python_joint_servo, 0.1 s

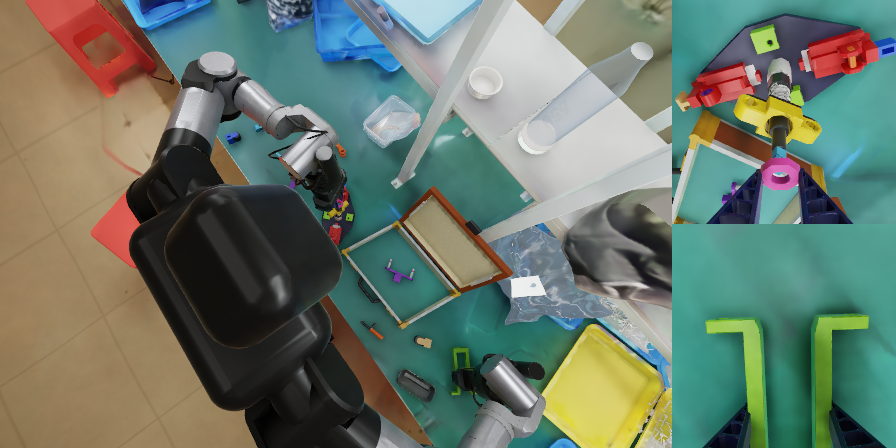R joints -31 -71 45 -69 -74 65 39, 294 -516 16, -11 -17 -98, -83 56 0, 46. L joints -51 61 -50 -134 67 82 -107, 278 108 168, 8 -18 -98, 88 47 -1, 24. Camera 118 -109 1044, 13 19 -97, 81 -58 0
right.servo_j([-0.542, -1.240, 0.789, -1.211, -1.296, 1.140, 0.679])
right.gripper.move(0.046)
left.servo_j([-0.894, 1.069, -0.877, -2.333, 1.172, 1.436, -1.874])
left.gripper.move(0.024)

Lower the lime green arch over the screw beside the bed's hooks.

right.gripper.move(0.000)
left.servo_j([-0.879, 1.061, -0.894, -2.322, 1.148, 1.424, -1.866])
left.gripper.move(0.000)
